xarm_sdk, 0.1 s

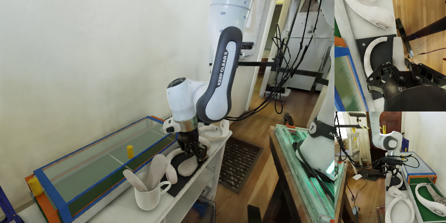R 404 28 46, -22 -9 -97, -88 45 16, 48. Camera 318 571 514, 33 -85 -42, -93 -36 0
arm.set_servo_cartesian([404.2, 27.6, 46.0, 170.9, -10.4, -115.4])
arm.set_gripper_position(463)

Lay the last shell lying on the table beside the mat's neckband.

arm.set_servo_cartesian([418.1, 27.1, 28.4, 173.5, -10.4, -116.4])
arm.set_gripper_position(81)
